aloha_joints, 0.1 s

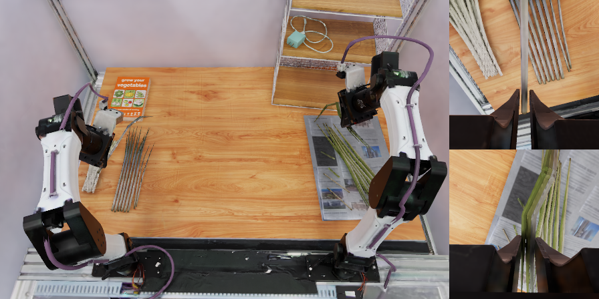R joints -8 101 99 -68 -17 -28, 380 -329 187, 39 24 -89, 41 -91 -7, 13. L joints 19 78 71 -67 10 39, 251 380 163, 32 -8 -94, -37 -93 -5, 6. Camera -168 8 960, 50 2 -86, 2 -100 -2
[0.323, 1.359, 1.248, -1.173, 0.172, 0.688, 0.07, -0.146, 1.762, 1.726, -1.180, -0.301, -0.487, 0.16]

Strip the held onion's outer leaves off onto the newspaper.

[0.427, 1.285, 1.159, -1.101, 0.135, 0.557, 0.04, -0.189, 1.614, 1.482, -0.984, -0.232, -0.399, 0.13]
